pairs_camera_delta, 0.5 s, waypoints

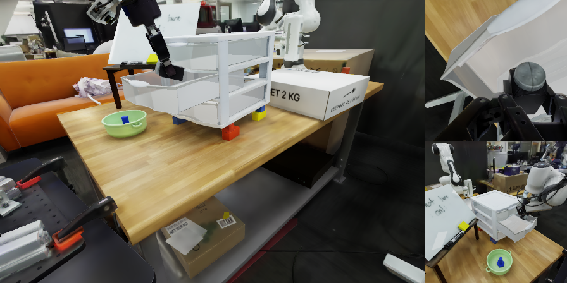R -113 -188 549, 33 79 51, -29 -43 85, 34. Camera 315, -5 -89 -46

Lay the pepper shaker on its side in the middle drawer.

position x=+2 y=+0 z=+18 rotation rx=+1.4 ry=+0.5 rz=-5.3 grip=-34
